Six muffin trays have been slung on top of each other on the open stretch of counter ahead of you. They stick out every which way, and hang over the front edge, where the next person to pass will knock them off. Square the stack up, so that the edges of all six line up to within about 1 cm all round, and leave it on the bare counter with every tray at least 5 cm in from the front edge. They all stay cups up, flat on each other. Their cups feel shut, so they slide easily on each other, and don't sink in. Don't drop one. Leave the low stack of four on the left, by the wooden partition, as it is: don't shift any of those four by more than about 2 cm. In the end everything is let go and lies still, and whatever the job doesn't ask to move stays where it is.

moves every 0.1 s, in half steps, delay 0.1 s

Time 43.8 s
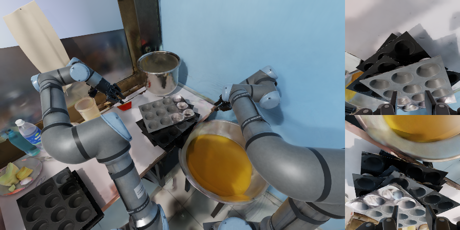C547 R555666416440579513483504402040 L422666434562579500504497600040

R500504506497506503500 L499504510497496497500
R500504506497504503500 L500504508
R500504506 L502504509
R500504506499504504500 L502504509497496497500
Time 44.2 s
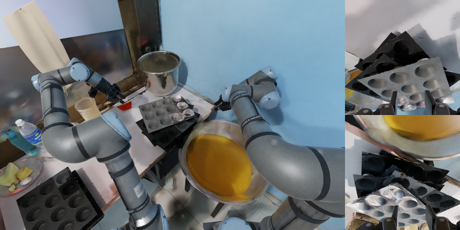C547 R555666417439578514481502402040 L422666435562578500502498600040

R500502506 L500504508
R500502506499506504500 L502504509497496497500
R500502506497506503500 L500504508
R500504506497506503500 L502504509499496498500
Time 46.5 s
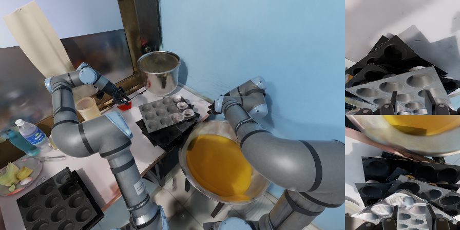C547 R548678422439576520468500405040 L426677443564577496505501600040

R472540511500508500500 L514538518500508500500
R472540511500508500500 L514538518500508500500
R472540513500508500500 L514538518500508500500
R472540513500510500500 L514538518500508500500
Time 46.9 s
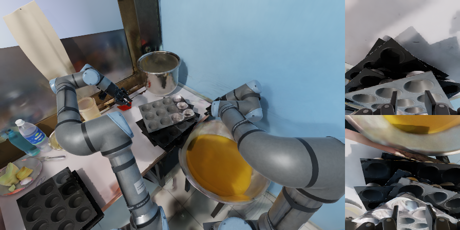C547 R545683423440576523464500407040 L427683445564576494509501600040

R472540513500510500500 L516538519500508500500
R470540513500510500500 L515538520500508500500
R470540513500510500500 L515538520500508500500
R472538513500508500500 L513538520500508500500
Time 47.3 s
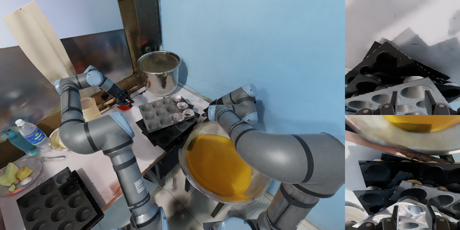C547 R541688425441576526460500408040 L429687448564576492512501599040

R472538513500508498500 L514538518500508500500
R472538511500508498500 L514538518500508500500
R472538511500508498500 L514538518500508500500
R472538511500508500500 L514536516500508500500
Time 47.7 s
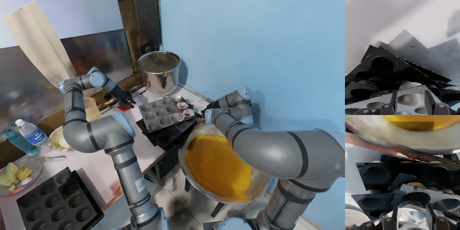C547 R538693426442577528457500410040 L431692450564576490515500599040

R474536512500508500500 L512534516500506500500
R477534510500508500500 L513532514500506500500
R477530509500508500500 L511528513
R479528509500506500500 L509526513500506500500
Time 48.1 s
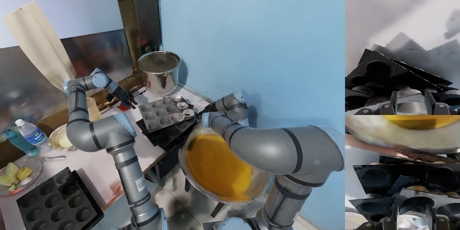C547 R535697428443577530454500411040 L432696452563576489517501599040

R482524508500506500500 L510524511
R486518507 L506518508
R486516505 L510516502
R484512504 L511512499
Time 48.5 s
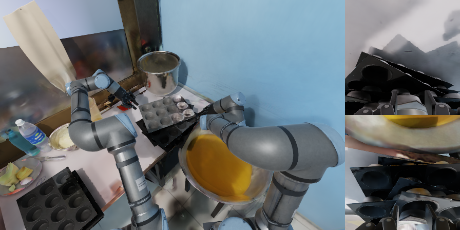C547 R534700429444576531451500413040 L433698454563576488519500598040

R484512504 L513512497
R484510506 L514512495
R486508505 L512508495
R486506505 L514502495
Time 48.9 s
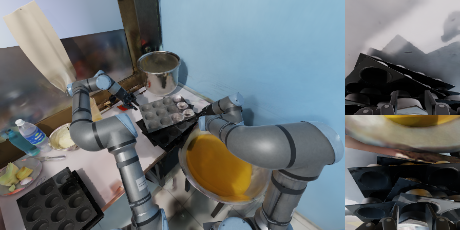C547 R532701429444576532451500413040 L434701454563576487519501598040

R486504505 L514498495
R486502505 L514496495
R486500505 L512496495
R488500505 L512496495
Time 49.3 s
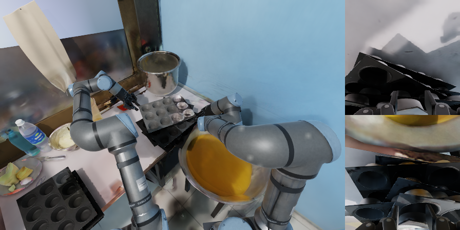C547 R531702429444577532451500413040 L436701453563576487519501598040

R488498505 L512496495
R490498506 L510496494
R490498506 L509496496
R490498506 L509496496
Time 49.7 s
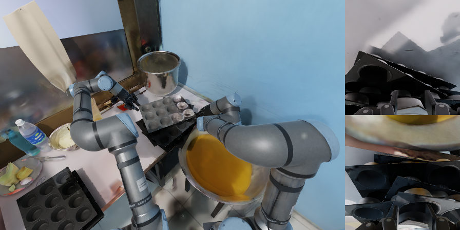C547 R529702430444577532451500413040 L437701453563576487519501598040

R491498504 L507496498
R493492504 L507490498
R495486503 L505484497
R495486503 L502484499
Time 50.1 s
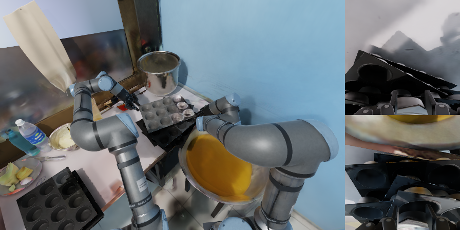C547 R529702430444577532451500413040 L437701453563576487519501598040

R496488501 L502486499
R496488501 L502488499
R496492501 L502490499
R498492501 L502492499
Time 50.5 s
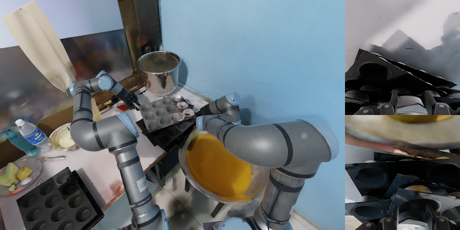C547 R529702430444577531451500413040 L438700453563576487519501598040

R498494501 L502492499
R498494501 L502494499
R498494501 L502496499
R496494501
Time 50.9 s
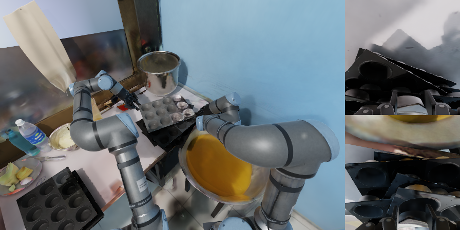C547 R529701430444577532451500413040 L438700452563576487519501598040

R498496501
R498496501
R498496501
R498496501
R500496502500496500500 L503500488500498500500
R502496500500492500500 L504500476500494500500
R504496501500490500500 L505502464500490500500
R506496500500486500500 L505502456500488500500
R506498500500486500500 L506502452500486500500
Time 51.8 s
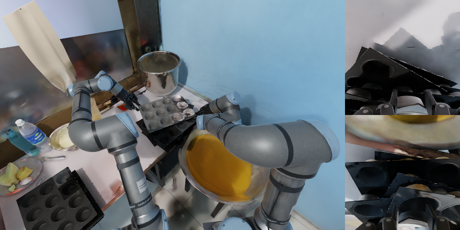C547 R529701430444577530453500412041 L438699450563577488518500598040

R506498500500486500500 L508502454500486500500
R506498500500486500500 L508500453500486500500
R506498500500486500500 L508500453500486498500
R504498499500484502500 L509500451500486498500
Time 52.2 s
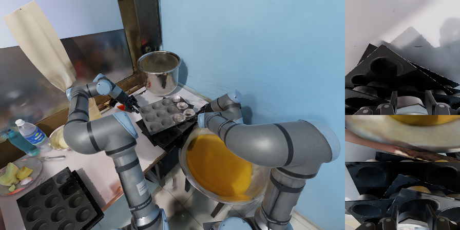C547 R530701430442577527457500410041 L438699445563577492512500599040

R504498499500484502500 L509502451500486498500
R506498500500484502500 L507502450500486500500
R506498500502486500500 L508502454500486500500
R506498500502486500500 L508502453500486500500
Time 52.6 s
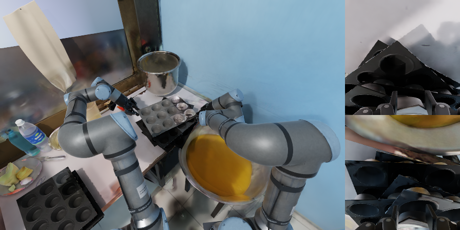C547 R531701430440577523463500407041 L439699439564577496506500600040

R506498500502486500500 L508502453500486500500
R506498500500486500500 L508502453500486500500
R504498499500486500500 L509502451500486500500
R504500499500484500500 L509502451500486498500
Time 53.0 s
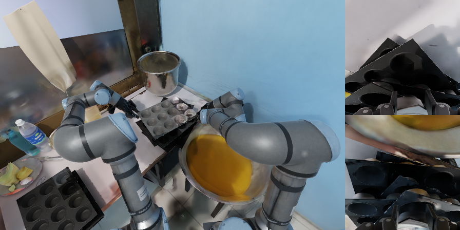C547 R532701430439577520468500405041 L439699434564577500500500600040

R504500499500486500500 L510502453500486498500
R504500499500486502500 L510502453500486498500
R504498499500486502500 L510502453500486500500
R504498499500486502500 L511500451500486500500
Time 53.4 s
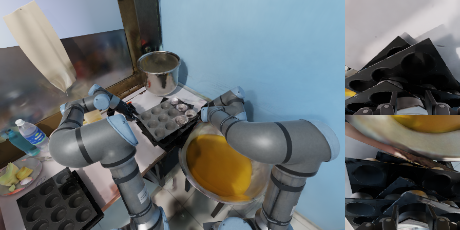C547 R533701430438577517474500403041 L440699428564577504494500600040

R502498499500484500500 L511502451500486500500
R502498499500484500500 L511502451500486500500
R502498499500484500500 L510502453500486500500
R502504499500488500500 L509506465500490498500
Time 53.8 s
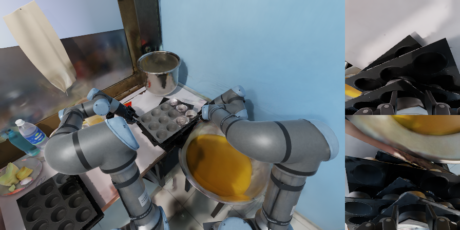C547 R534701429437577513480500402041 L441699422564577507489500599040

R500508500500492500500 L506510477500492498500
R500510500 L505510487
R498508500 L504510493
R504506501 L497508495
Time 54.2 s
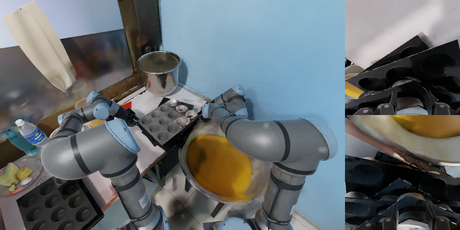C547 R534701429437577510484500401041 L442700419563577510485500599040

R508504502 L493506496
R518506501 L482508497
R527508501 L474510497
R523516500500506500500 L477518500498506500500
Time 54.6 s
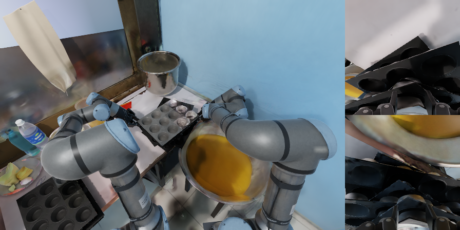C547 R535702429437577510484500401041 L441701419564576510485500599040

R517524498500512500500 L483526502498512500500
R511528497500516500500 L489532503498516500500
R507532496500518500500 L493534504500518500500
R505532495500518500500 L497534503500518500500
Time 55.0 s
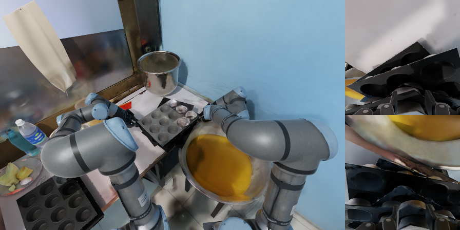C547 R537704429437577512480500402041 L439703419564576508488500599040

R503530495500516500500 L499532504500516500500
R501526494500514500500 L499528504500516500500
R495520495500510500500 L504522501500510500500
R490514498500506500500 L508516500500508500500
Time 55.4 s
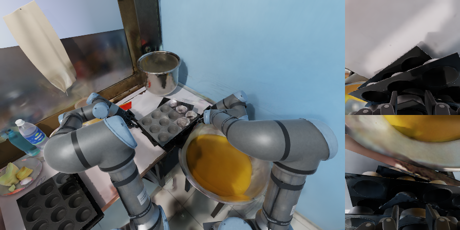C547 R538707429438577517474500404041 L439706419564576503495500600040

R488508499 L513512499
R486506498 L513508499
R486504498 L513506499
R486504498 L513506499
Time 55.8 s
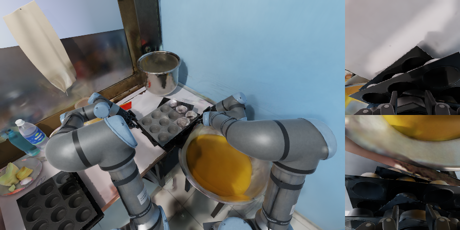C547 R536708429439577518472500404041 L440707420565576502497500600040

R490504499 L511506499
R490502499 L511506499
R490502499 L509504498
R490502499 L508504500
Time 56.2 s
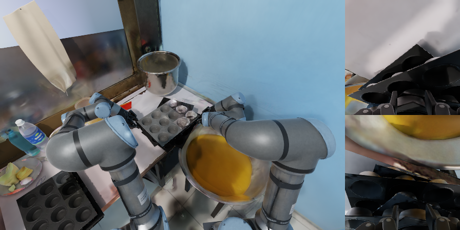C547 R535708428439577518472500404041 L441707420564576502498500600040

R490502499 L508504500
R490502498 L510502501
R490502498 L510502501
R492494498 L509496498
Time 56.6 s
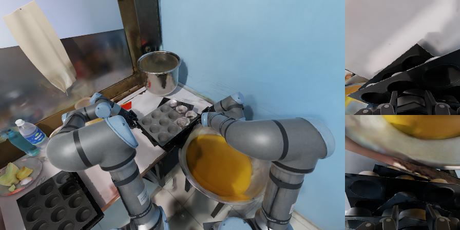C547 R534709429439577518471500404041 L442707420564577502498500600040

R492488498 L509490498
R492488498 L507490498
R492488498 L507492498
R492490500 L506494500
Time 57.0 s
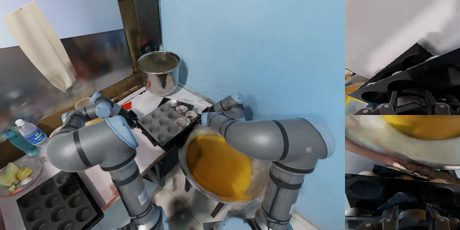C547 R534708428439577518471500404041 L442707420564577502497500600040

R492490500 L506496500
R492492500 L506498500
R492492500 L506498500
R492494500 L506498500
R492494500 L506498500
R493494513500496502500 L508498500500496500500
R492494525500492502500 L511500499500492500500
R493494535500488502500 L511500499500488500500
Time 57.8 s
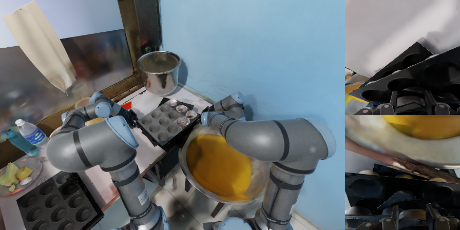C547 R534708429439577518471500404041 L442706420564577502497500600040

R493496542500486502500 L513500497498486500500
R494496546501484502500 L513500497499486498500
R494496548501482502500 L513500497499484498500
R493498542501484502500 L513500497500486498500
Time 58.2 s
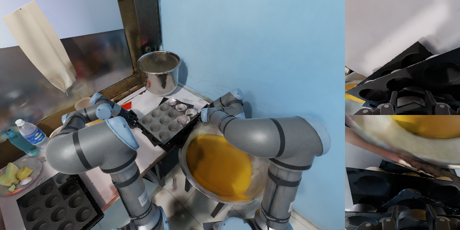C547 R534707433438577515476500403041 L443706419564577505492500600040

R493498542500484502500 L513500497500486498500
R493498542500484502500 L513500499500486498500
R492498546500484500500 L515500500500486498500
R492498547500484500500 L515500500500484498500
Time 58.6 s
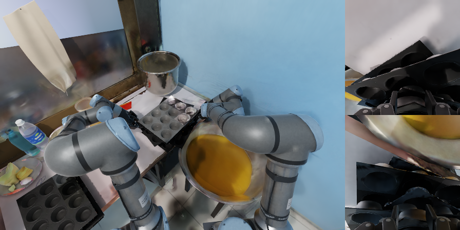C547 R534707439437577511482500402041 L444706419563577509486500599040

R492498547500484500500 L515500498500484498500
R492496547500484502500 L515500498500484500500
R491496541500486502500 L515500498500486500500
R491496541500484502500 L515500500500486500500
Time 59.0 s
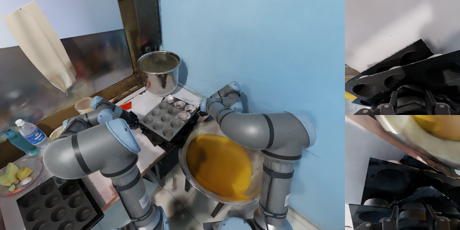C547 R534707444437577507489500401041 L445706419563577513479500598040

R491498541500484502500 L516500500500486498500
R491498543500484502500 L516500500500486498500
R490498545500484502500 L519500499500484498500
R490498547500484500500 L519500499500484498500
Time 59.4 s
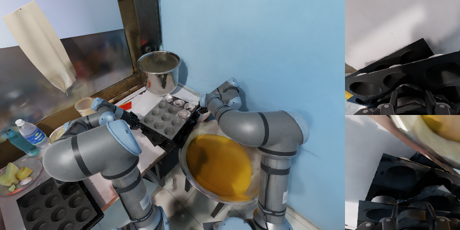C547 R533707449436577503495500400041 L446706419562577516474501596040

R489498549500482500500 L519500499500484500500
R490498541500486500500 L516500500500486500500
R488498540500484500500 L516500500502486500500
R488500540500484500500 L516500500502486500500
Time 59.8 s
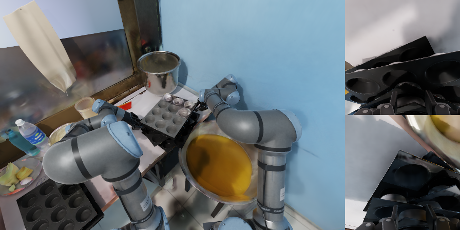C547 R533707455436577499501500400041 L448706419561577520467501594040

R487500542500484502500 L518498501502486499500
R487500544500484502500 L520498501500484498500
R486500546500482502500 L520498501500484498500
R486498548500482502500 L520500501500484498500
